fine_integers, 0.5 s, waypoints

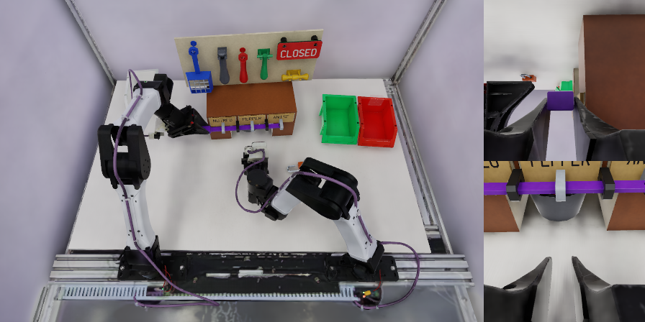R 365 3 68, 100 5 -5, 5 -100 0, 22. L 433 170 106, 2 -50 -86, 100 5 0, 22. Camera -166 14 957, 49 3 -87, 1 -100 -3
36535,306,6784,-22493,-577,-21382,2164,43297,16981,10580,18675,19730,-5066,2175

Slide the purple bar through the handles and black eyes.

36342,-895,6784,-23743,-2786,-20195,2070,43297,16981,10580,18651,19670,-4924,3714
